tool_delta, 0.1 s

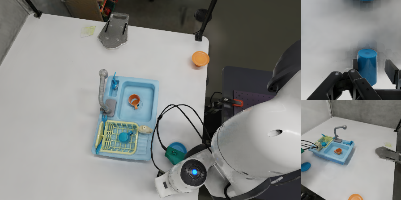R 85 797 -134, -9 97 -24, 91 -2 -42, 49. Camera 829, 0 95 32, 100 0 0

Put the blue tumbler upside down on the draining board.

R493497508500498496500
